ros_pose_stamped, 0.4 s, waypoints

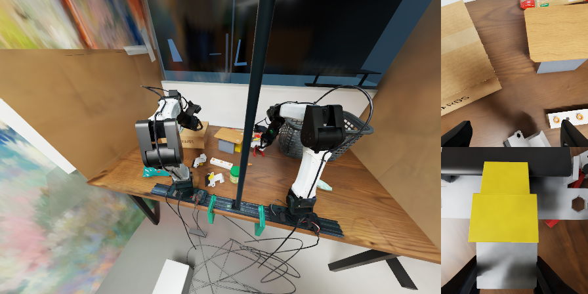R 348 -117 149, 11 19 -98, 89 -45 1, 41. L 294 287 258, 66 -23 -71, -33 -94 0, 70. Camera -296 9 621, 76 17 -63, 22 -98 0
right_pose: {position: {x: 0.3480, y: -0.1170, z: 0.1488}, orientation: {x: -0.846, y: -0.522, z: -0.097, w: 0.054}}
right_gripper: {position: 0.0406}
left_pose: {position: {x: 0.2945, y: 0.2867, z: 0.2585}, orientation: {x: 0.913, y: -0.155, z: 0.373, w: 0.063}}
left_gripper: {position: 0.0696}

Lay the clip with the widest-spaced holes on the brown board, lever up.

right_pose: {position: {x: 0.4047, y: -0.0489, z: 0.1791}, orientation: {x: -0.783, y: -0.595, z: -0.153, w: 0.098}}
right_gripper: {position: 0.0000}
left_gripper: {position: 0.0704}
